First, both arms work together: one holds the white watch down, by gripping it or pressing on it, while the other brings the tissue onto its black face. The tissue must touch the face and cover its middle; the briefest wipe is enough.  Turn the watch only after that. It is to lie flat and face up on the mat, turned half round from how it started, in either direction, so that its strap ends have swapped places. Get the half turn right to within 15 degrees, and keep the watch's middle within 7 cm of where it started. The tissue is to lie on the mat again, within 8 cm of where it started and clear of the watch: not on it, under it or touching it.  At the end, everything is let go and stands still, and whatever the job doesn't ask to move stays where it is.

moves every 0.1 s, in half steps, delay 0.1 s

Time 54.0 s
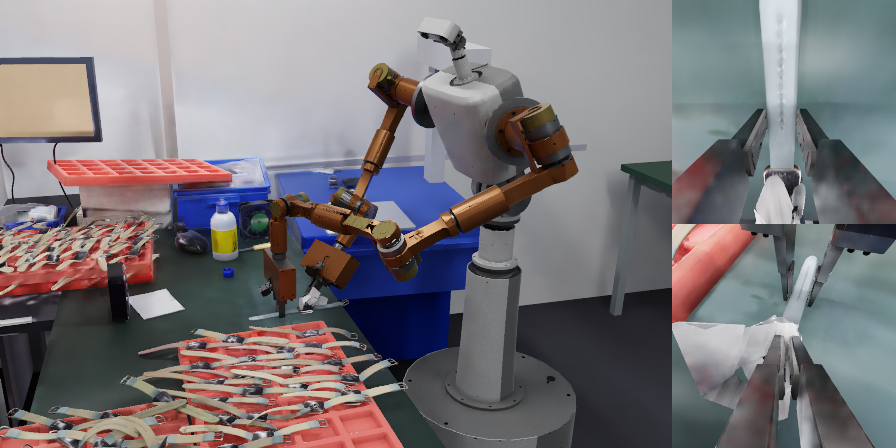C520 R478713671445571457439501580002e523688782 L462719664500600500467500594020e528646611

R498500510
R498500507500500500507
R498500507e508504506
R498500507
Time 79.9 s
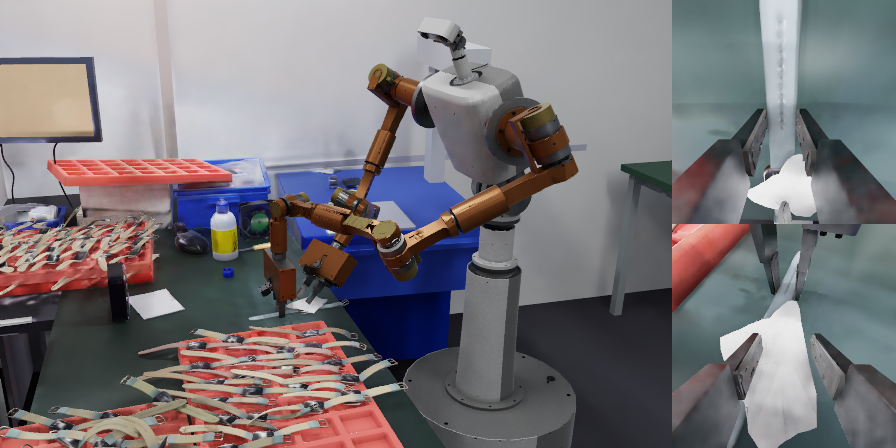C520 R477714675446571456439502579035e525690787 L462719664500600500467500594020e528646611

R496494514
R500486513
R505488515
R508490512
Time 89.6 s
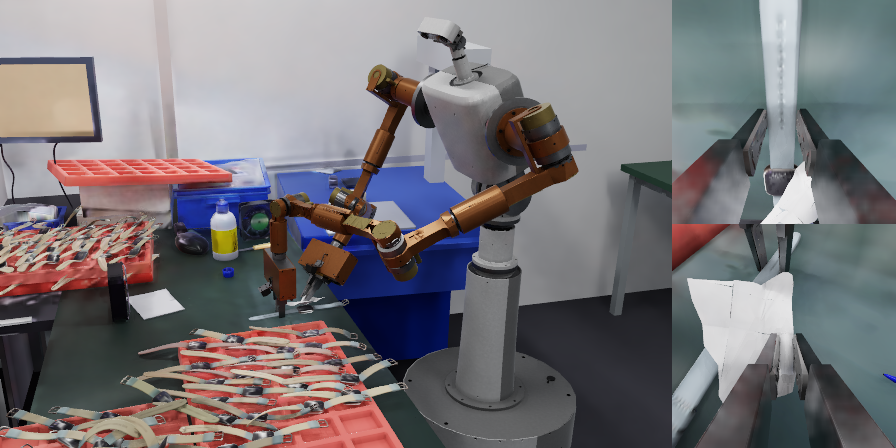C520 R478716683448571453434501575008e523692797 L462719664500600500467500594020e528646611

R501504504500500500495
R500504503502500499507
R500504503
R500504503
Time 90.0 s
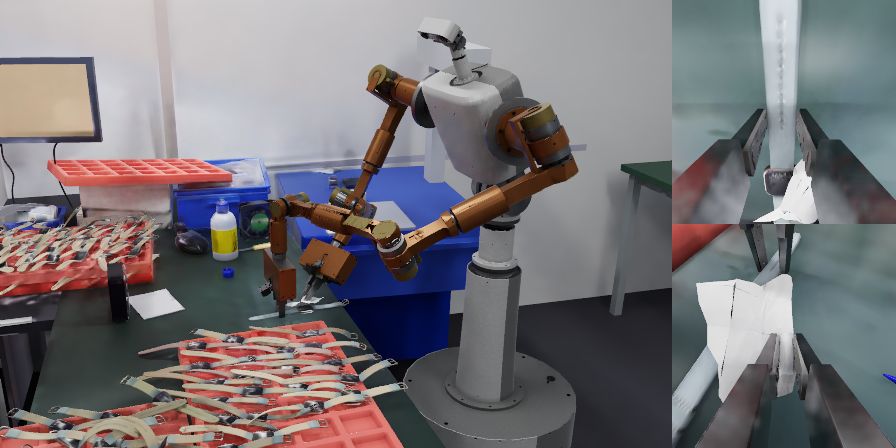C520 R478716683448571453434501575008e523692797 L462719664500600500467500594020e528646611

R500504503
R500504503
R500504503
R501504504
R501504504
hold
R500504503
R500504503
R500502503
R500502503
R500496506
R499488508
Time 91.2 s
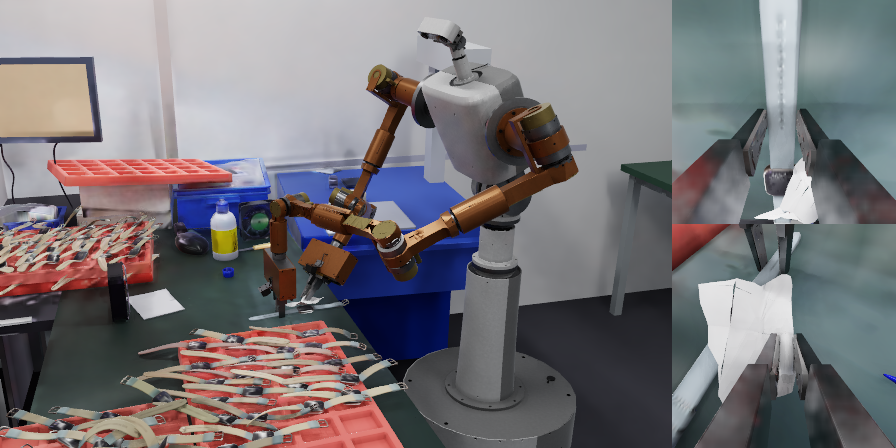C520 R478716683448572453434501575008e523692797 L462719664500600500467500594020e528646611

R495490512
R492494512
R492496512
R492496509
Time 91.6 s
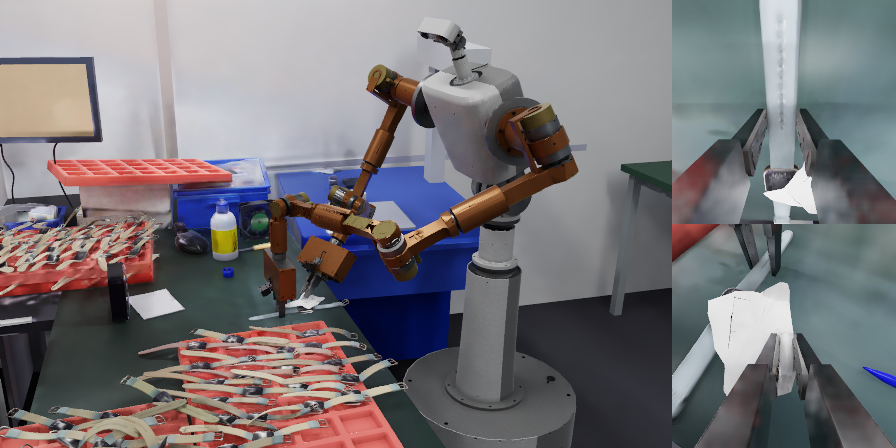C520 R477716686448573455434500575008e522692798 L462719664500600500467500594020e528646611

R494496508
R494498508
R494500505
R494500505
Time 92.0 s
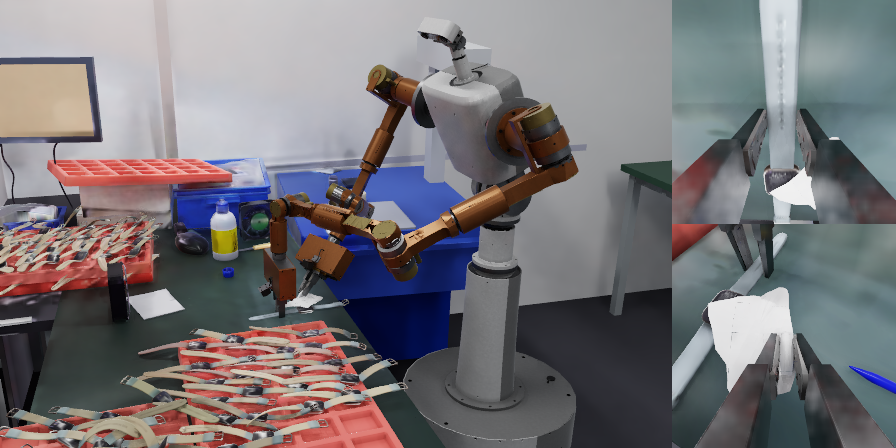C520 R476715687448573455434500575008e521692799 L462719664500600500467500594020e528646611

R494500505
R493500504
R493500504e511502501
R495500504e511502501
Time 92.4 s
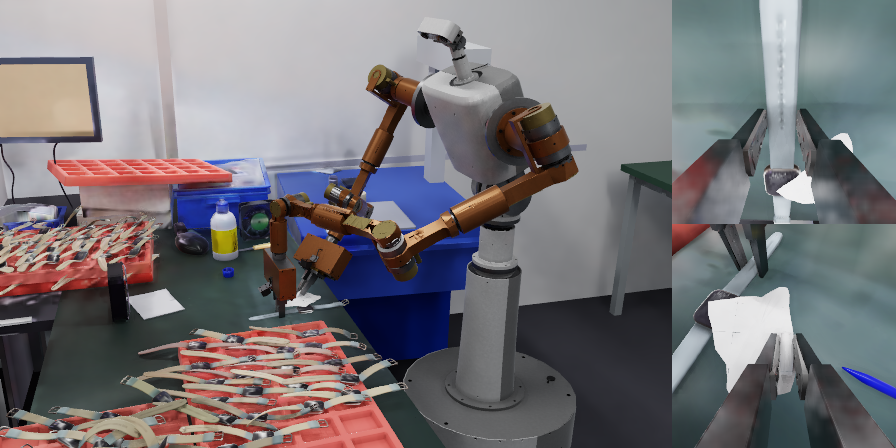C520 R474715689448573455434500575008e521692800 L462719664500600500467500594020e528646611

R495500504
R497500503
R497500503
R497498503
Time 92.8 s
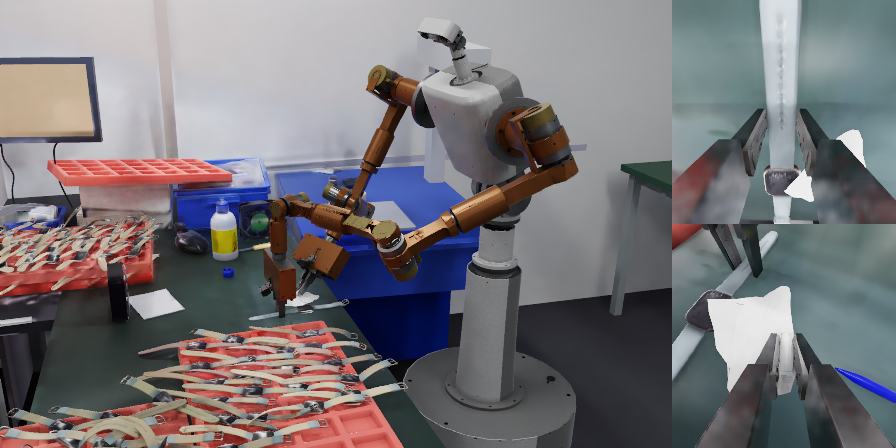C520 R473715690448573455434500575008e521693800 L462719664500600500467500594020e528646611

R494500502
R496500501
R497500503
R497500503
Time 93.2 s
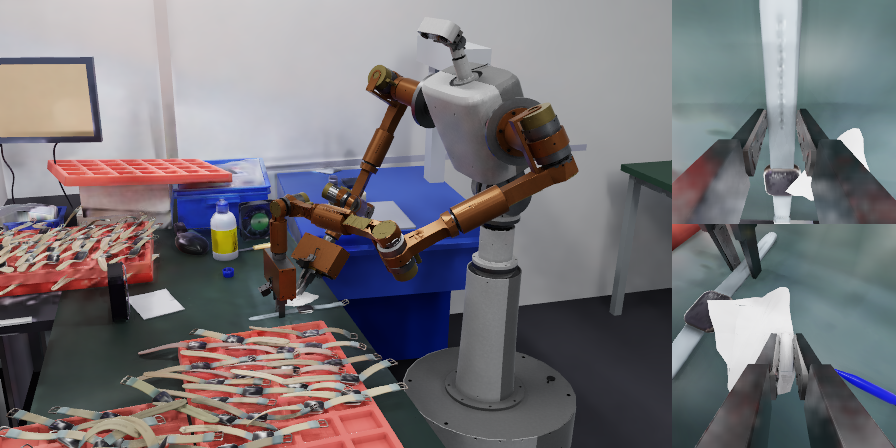C520 R473715690448573455434500575008e521693801 L462719664500600500467500594020e528646611

R495500504
R494498502
R496498501e511502498
Re511502498
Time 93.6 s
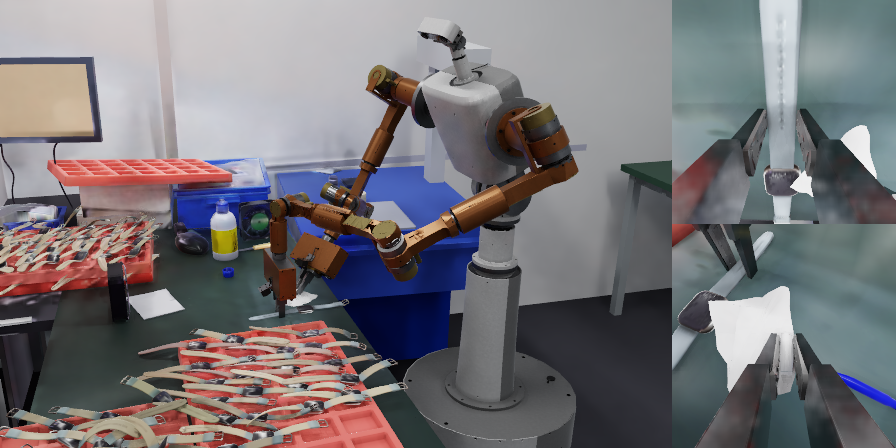C520 R471715691448573455434500575008e521693801 L462719664500600500467500594020e528646611

hold
hold
hold
hold
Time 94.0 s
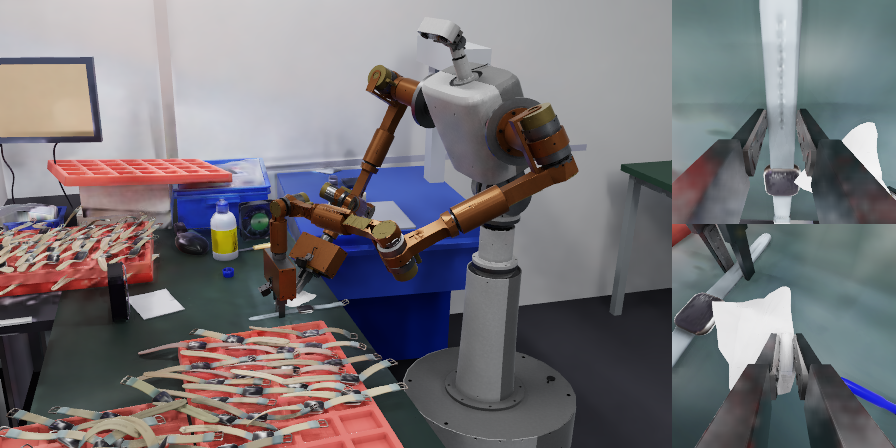C520 R471715691448573455434499575008e522693801 L462719664500600500467500594020e528646611

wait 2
R490500503
R477500507
R472500508
R471498509
R480498507
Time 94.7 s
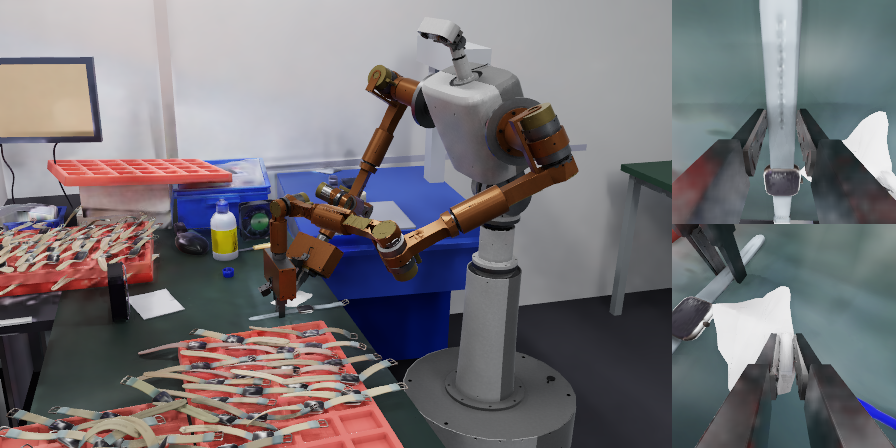C520 R468715692449573455434500575008e520693802 L462719664500600500467500594020e528646611

R480500507
R475500508
R472500511e498500504
R472500511e500500503
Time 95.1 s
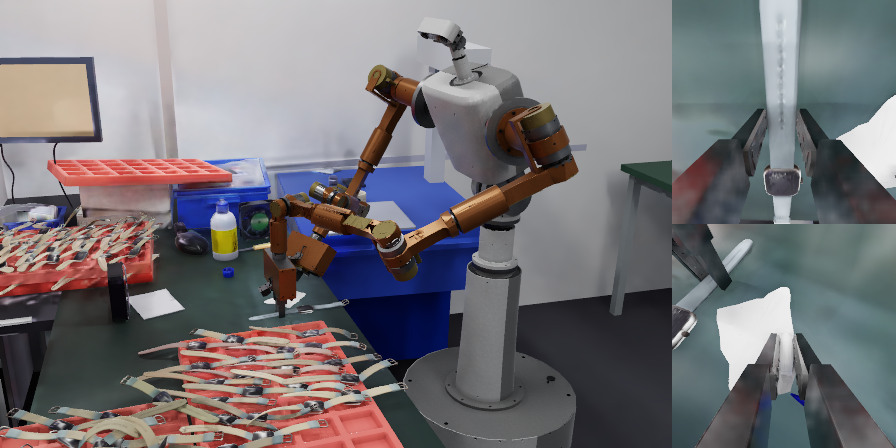C520 R463715693448573455434500575008e517692803 L462719664500600500467500594020e528646611

R472500508
R483500504
R481500508
R479500510
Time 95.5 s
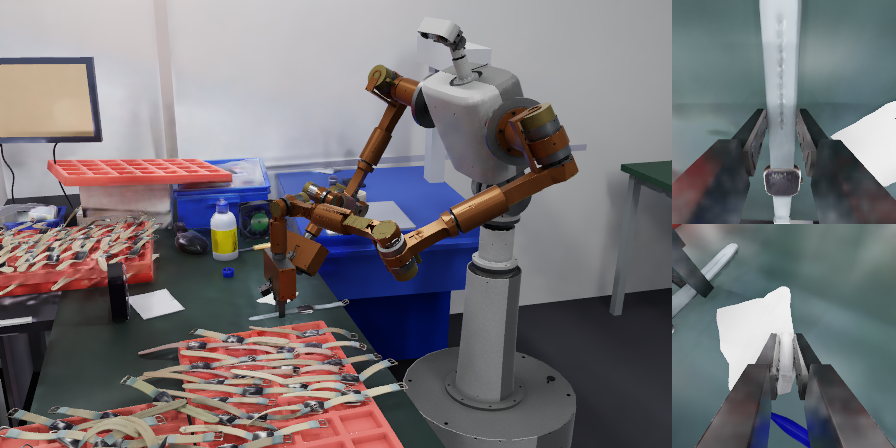C520 R458715695449573455434500575008e516692804 L462719664500600500467500594020e528646611

R478502511
R482502510
R484502509e504502502
R485500507e506502500
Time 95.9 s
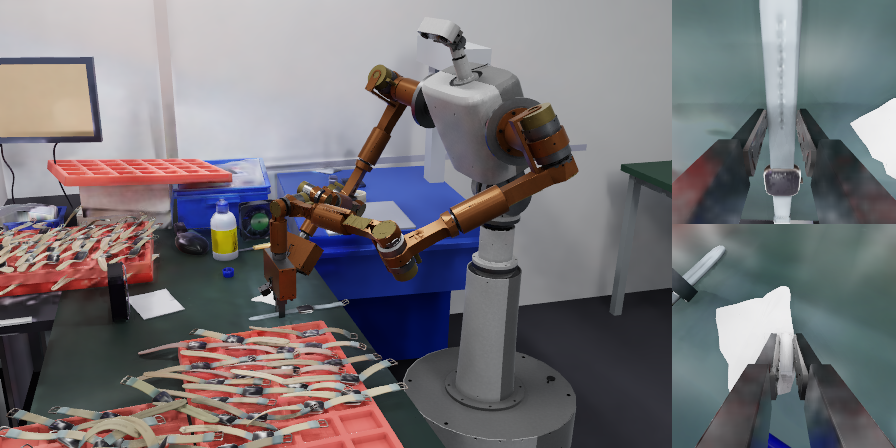C520 R454715697449573455434500575008e514692806 L462719664500600500467500594020e528646611

R487500506
R490502506
R490500506
R493500504
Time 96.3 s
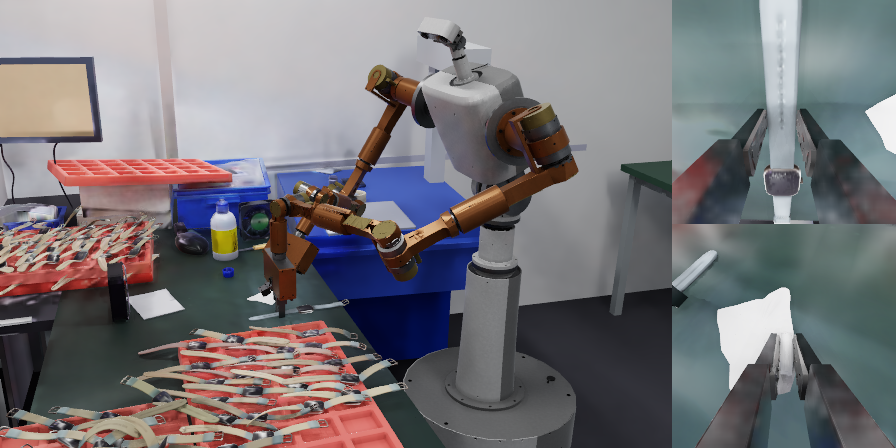C520 R451715698448573455434500575008e514692806 L462719664500600500467500594020e528646611

R494502502
R493502504
R491502505
R494500505e508502501
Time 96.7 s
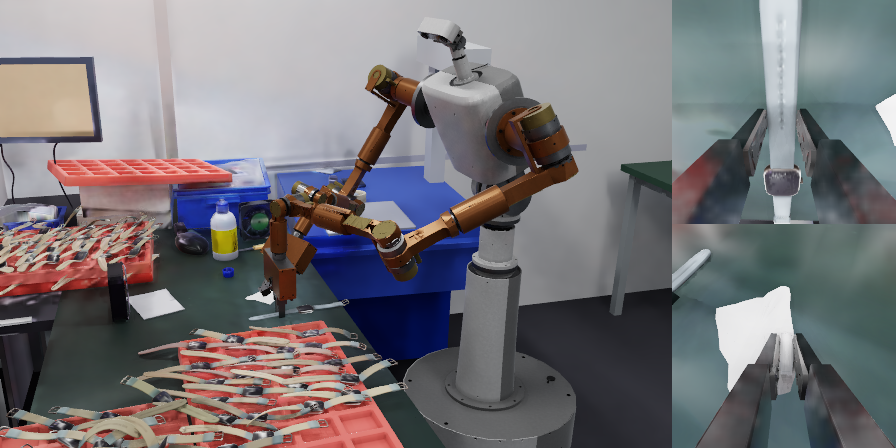C520 R450715699449573455434500575008e514691807 L462719664500600500467500594020e528646611

R494500505e510502499
R495502504
R495502504
R495502504
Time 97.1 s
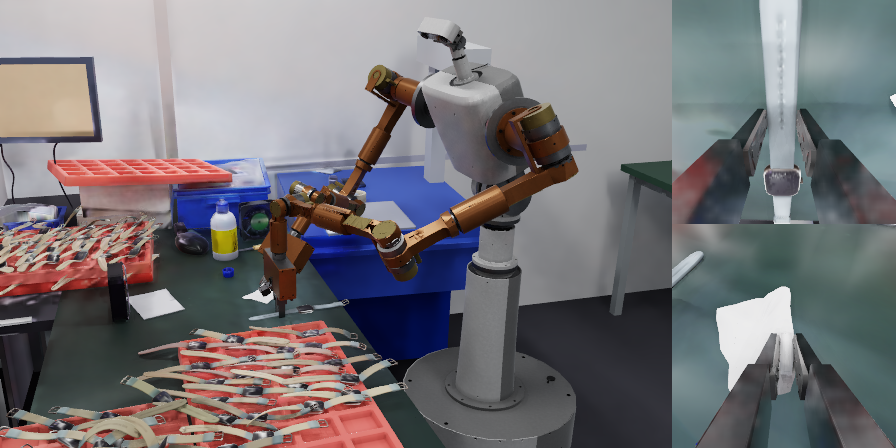C520 R448715700448573455434500575008e514692807 L462719664500600500467500594020e528646611

R496500501
R496500501
R495500504
R495502504
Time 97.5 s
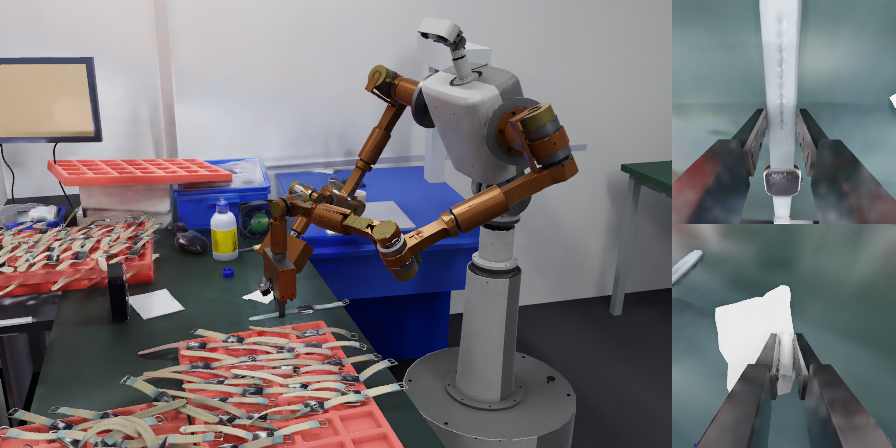C520 R448716700449573455434500575008e514692807 L462719664500600500467500594020e528646611

R497502503
R497500503
R495500504e509502498
R495502504e510502497
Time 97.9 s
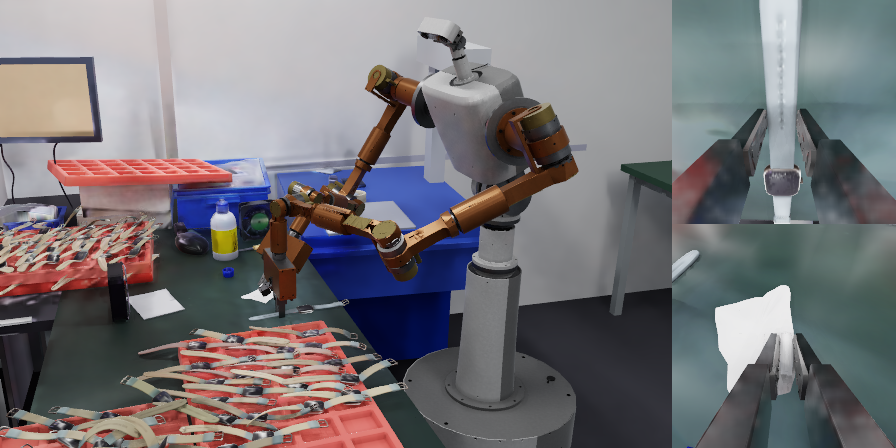C520 R447716701448573455434500575008e514692808 L462719664500600500467500594020e528646611

R497502503
hold
hold
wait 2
R500500500500500500519
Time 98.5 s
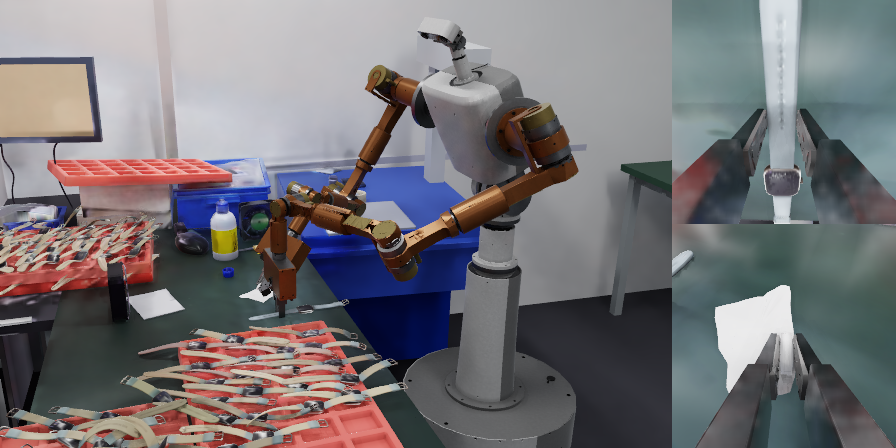C520 R446716702448573455434499575008e514692808 L462719664500600500467500594020e528646611

R500500500500500500519
R500500500500500500507
hold
hold
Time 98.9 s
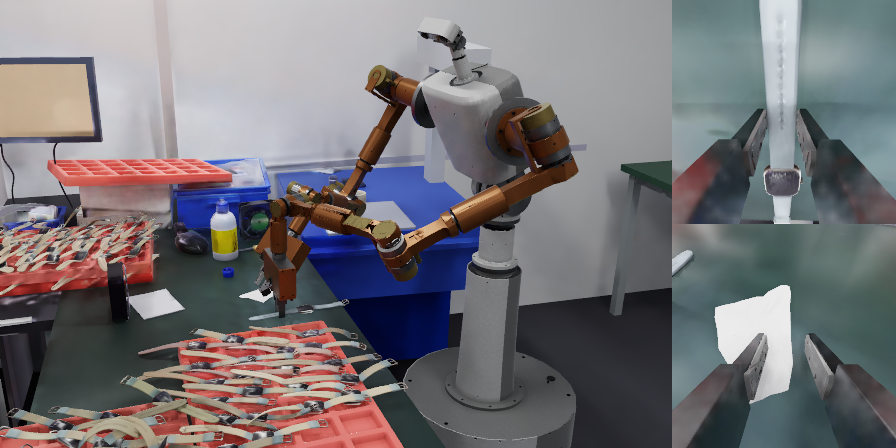C520 R446716702448573455434499575027e514692808 L462719664500600500467500594020e528646611

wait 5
R502476509e497500503
R510422533e488498508
R520386554e482496513
R518408548e485496510
R508460522e492498507
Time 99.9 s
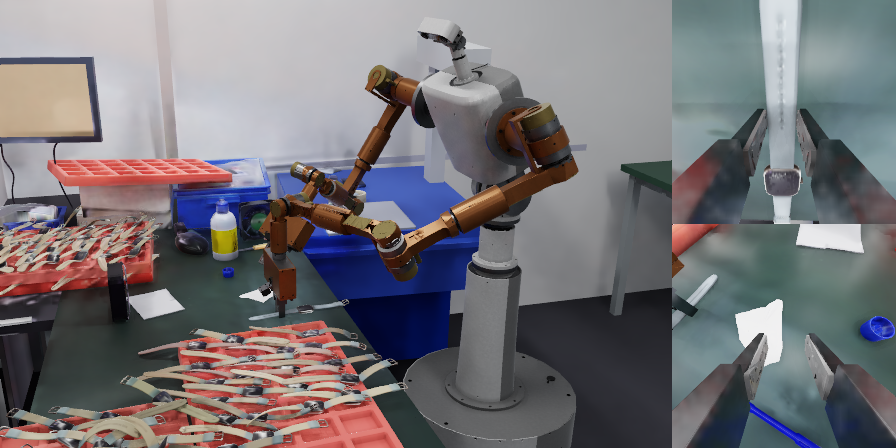C520 R449702708449573455434500575027e513691809 L462719664500600500467500594020e528646611

R502492506
hold
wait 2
L508490506e500500497
L533460519502500499500e500498487
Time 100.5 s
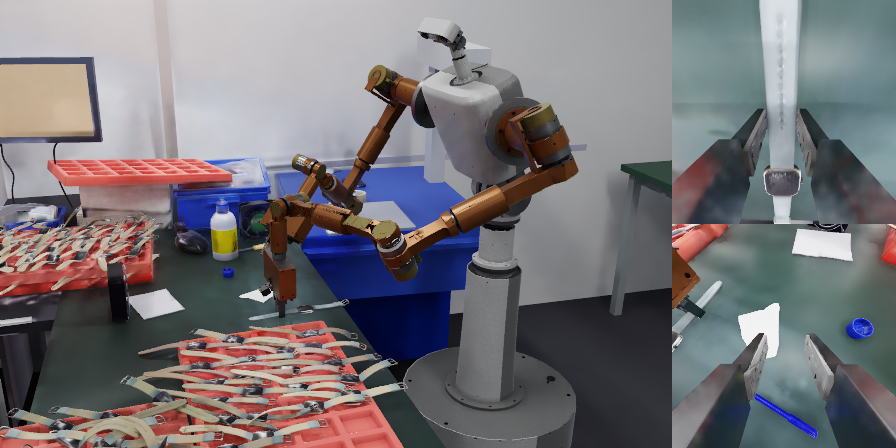C520 R450697711448573455434500575027e512691810 L463719665500600500466500594020e528646610

L556428528e500494476
L566412525e501492473
L561418513e502494475
L541446504e501496483
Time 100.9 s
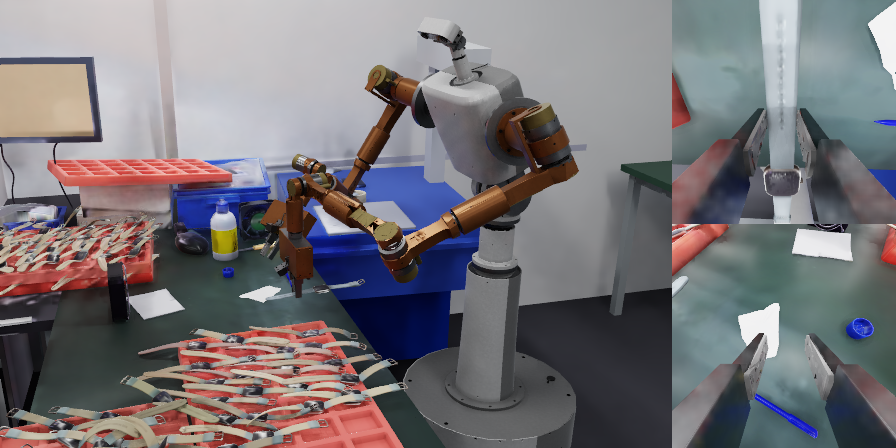C520 R450697711448573455434500575027e512691810 L475705670501600500467500594020e528646607

L516478500e499498493
L503496500
hold
hold
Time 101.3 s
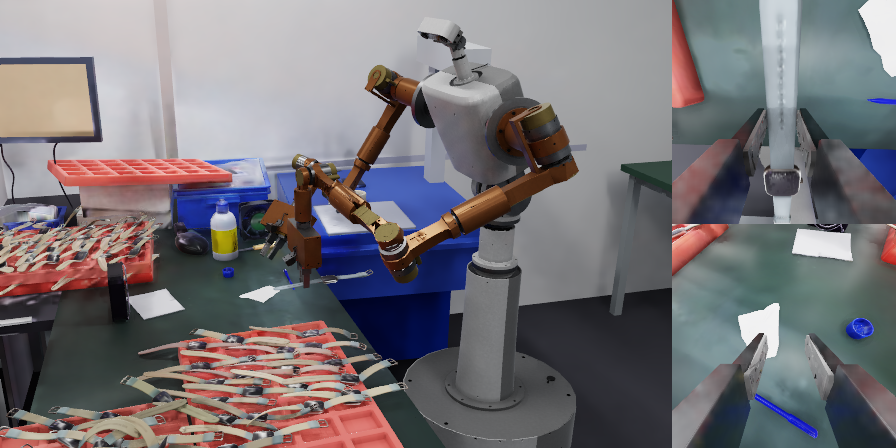C520 R450697711448573455434500575027e512691810 L478700670501600500467500594020e528645604

hold
L500500500498526501500
L500500500498552501500
L499498498500578500500
L499498498500596500500
L499498498500600500500
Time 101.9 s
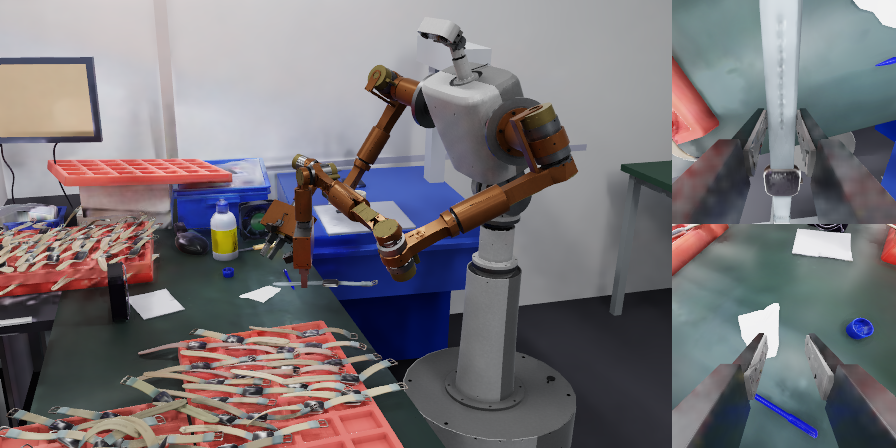C520 R450697711448573455434500575027e512691810 L478700670500600500513500599020e527642603

L499498498500600500500
L499498498500598500500
L499500498500598500500
L499500498500600500500
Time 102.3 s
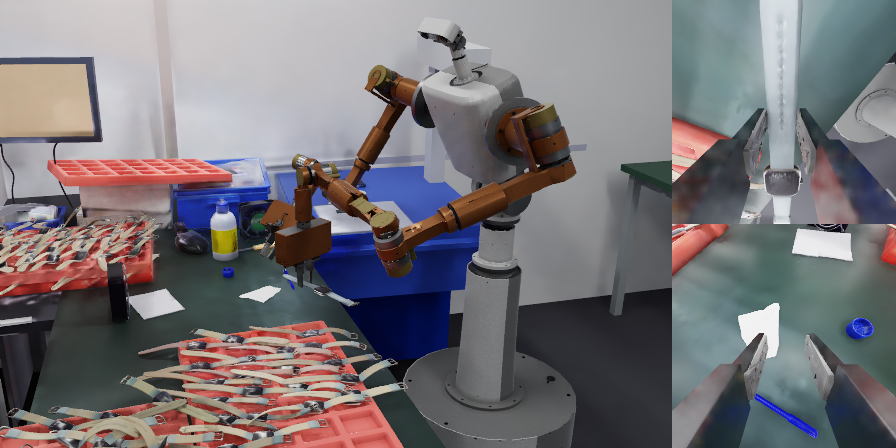C520 R450697711448573455434500575027e512691810 L479700670500600500578500563020e525637601

L500498500500600500500
L498498501501600502500
L497498500501600502500
L499498498500600500500
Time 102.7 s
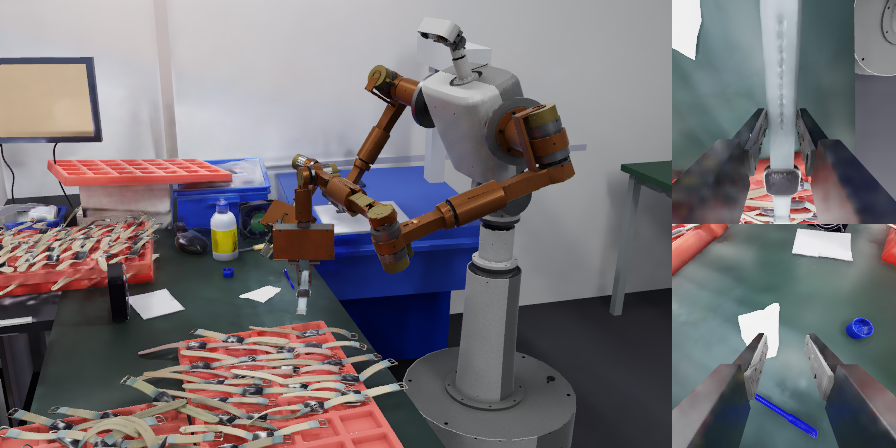C520 R450697711448573455434500575027e512691810 L479700670500600500600500490020e524632599

L499498498500600500500
L499500498500600500500
L500500500500600500500
L500498500500582500500
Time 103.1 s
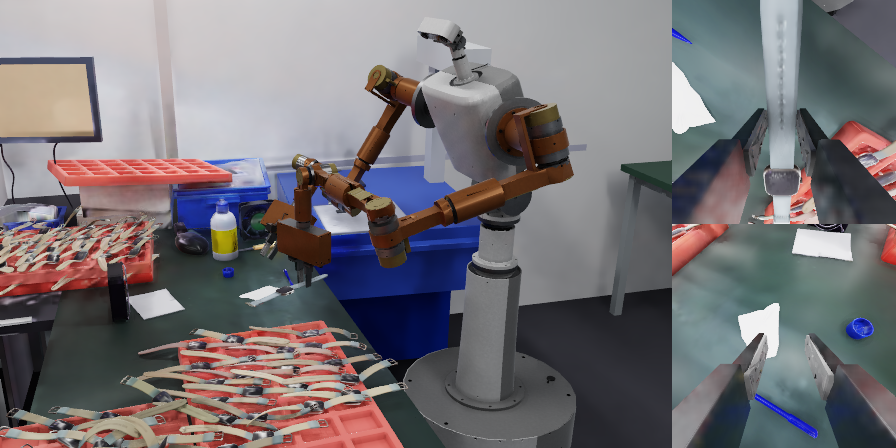C520 R450697711448573455434500575027e512691810 L479700670500600500564500424020e522628598

L499498498498564501500
L499500498498532501500
L498500501500506500500
hold
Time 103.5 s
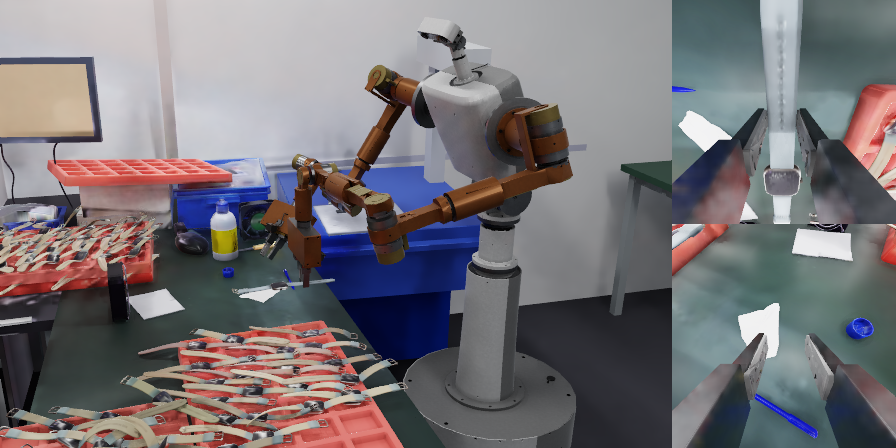C520 R450697711448573455434500575027e512691810 L479700670500600500532500405020e522627598

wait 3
L507540502e508522501
L522612507e522560507
L531628508e526568509
L522568505e515536505
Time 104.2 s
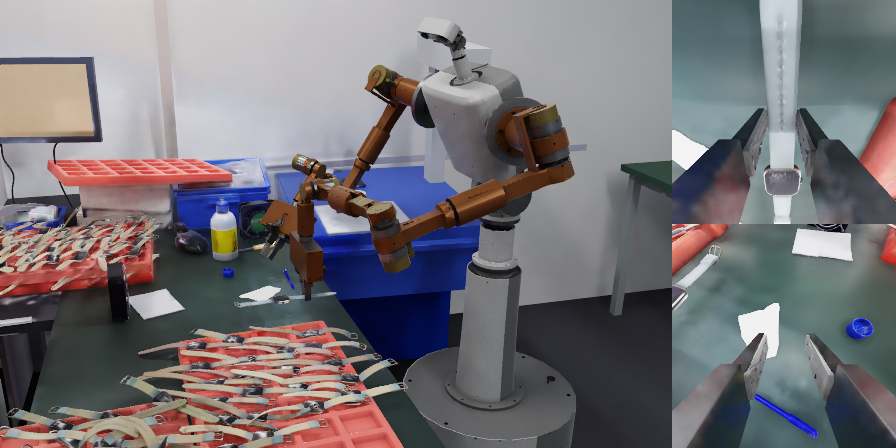C520 R450697711448573455434500575027e512691810 L481713670499600500532500405020e524632599

L505516503
L498500501
hold
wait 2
L500500500500500500515
